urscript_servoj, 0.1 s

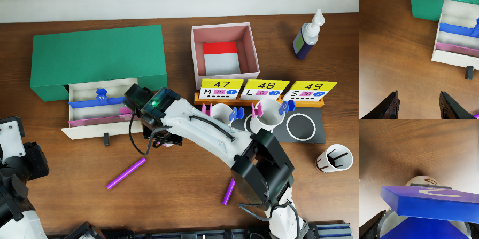R joints 49 123 100 -66 6 63, 293 55 73, 11 -4 -99, -23 -97 1, 62. L joints 37 52 59 -60 14 18, 212 360 241, 60 17 -78, 29 -96 1, 36. Camera 26 38 897, 35 -2 -93, -4 -100 1
servoj([0.8513, 2.1396, 1.7536, -1.1559, 0.1106, 1.0966]) # right
rq_move(95) # right
servoj([0.6451, 0.8992, 1.0308, -1.0538, 0.2389, 0.3054]) # left
rq_move(162) # left

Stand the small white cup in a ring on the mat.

servoj([0.8510, 2.1259, 1.7670, -1.1594, 0.1077, 1.0961]) # right
rq_move(109) # right
rq_move(160) # left
